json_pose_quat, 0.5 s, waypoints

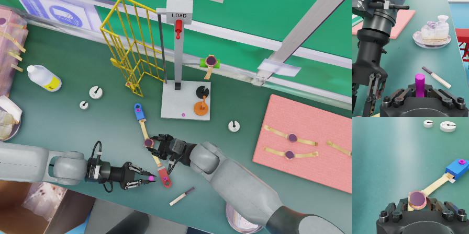R 390 -1 21, 4 69 -72, 100 -6 0, 37. L 267 -62 89, 14 -84 -53, -99 -17 0, 17. Camera 295 -137 997, 23 7 -97, 28 -96 0
{"right": {"position": [0.390, -0.001, 0.021], "rotation": [0.255, -0.677, -0.635, -0.271], "gripper": 0.037}, "left": {"position": [0.267, -0.062, 0.089], "rotation": [0.313, 0.670, -0.562, 0.370], "gripper": 0.017}}

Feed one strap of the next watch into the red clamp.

{"right": {"position": [0.390, -0.002, 0.020], "gripper": 0.000}, "left": {"position": [0.275, -0.097, 0.086], "rotation": [0.310, 0.670, -0.563, 0.371], "gripper": 0.000}}
